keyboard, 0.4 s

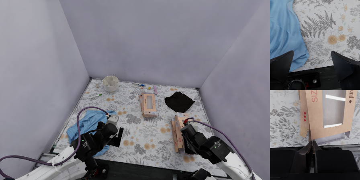R 320 672 160, 15 90 42, 99 -13 -7, 2. L -118 672 222, 17 76 63, 96 0 -27, 89. Camera 805, 2 75 66, 100 -3 0

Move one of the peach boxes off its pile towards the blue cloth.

R> d16 r35 s1 e4 j3 x2 L> x1
